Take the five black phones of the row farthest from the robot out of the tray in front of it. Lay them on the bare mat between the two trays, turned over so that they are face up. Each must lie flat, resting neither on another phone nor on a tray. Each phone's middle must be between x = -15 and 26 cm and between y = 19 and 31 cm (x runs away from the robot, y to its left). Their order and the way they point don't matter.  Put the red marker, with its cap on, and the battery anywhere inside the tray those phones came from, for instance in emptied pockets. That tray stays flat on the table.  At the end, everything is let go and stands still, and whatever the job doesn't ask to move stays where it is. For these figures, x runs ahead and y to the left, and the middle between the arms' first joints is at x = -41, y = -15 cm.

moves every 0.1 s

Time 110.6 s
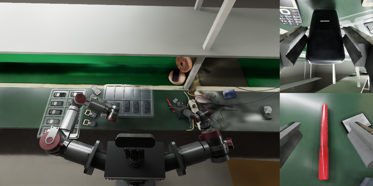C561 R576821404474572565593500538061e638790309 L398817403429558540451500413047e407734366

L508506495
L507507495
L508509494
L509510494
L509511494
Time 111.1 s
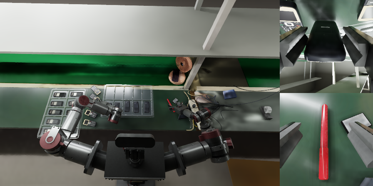C561 R576821404474572565593500538061e638790309 L402820401429558540451500413047e411737365

L508512494
L508513495
L506510496
L505510497
L505512497
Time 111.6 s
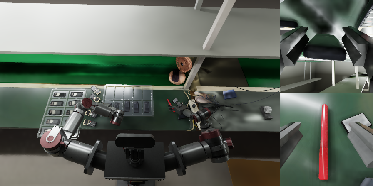C561 R576821404474572565593500538061e638790309 L405826399429558540451500413046e415741363

L504510497
L502507498
L502506499
L501504500500500500514
L501502500500500500512
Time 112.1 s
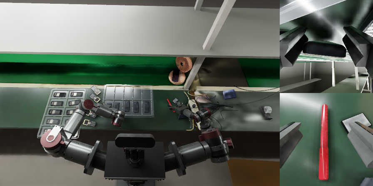C561 R576821404474572565593500538061e638790309 L406829398429558539451500413048e417743362

L500500500500500500508
hold
hold
hold
L500495500
L500489500
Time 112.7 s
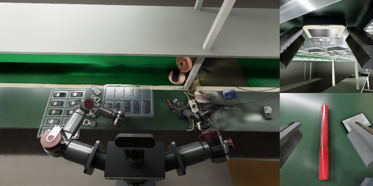C561 R576821404474572565593500538061e638790309 L406828398428558540451499413057e417743362

L500487501
L500486501
L500486500
L500486500
L500487501
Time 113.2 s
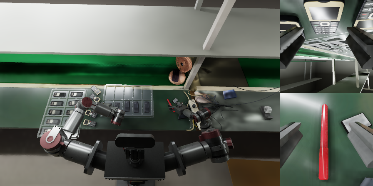C561 R576821404474572565593500538061e638790309 L406821398428558540451499413057e416738363

L500487501
L500487500
L500488500
L500487501500500500513
L500486500500500500513
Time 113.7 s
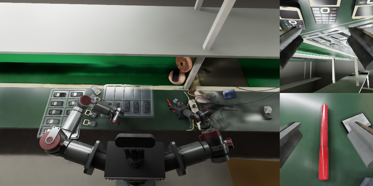C561 R576821404474572565593500538061e638790309 L406816398428558539451499413060e414735364

L500486500500500500509
L500487501
L500492501
L499497500
hold
